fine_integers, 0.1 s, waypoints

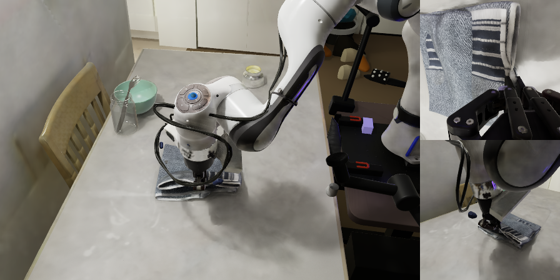R 594 272 70, 0 -25 -97, -9 96 -25, 9. Camera 482 1018 862, 9 -75 -65, -99 -12 0
59389,27205,7046,1358,-31001,3991,926

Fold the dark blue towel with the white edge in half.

59503,27577,5819,1335,-31041,4020,28
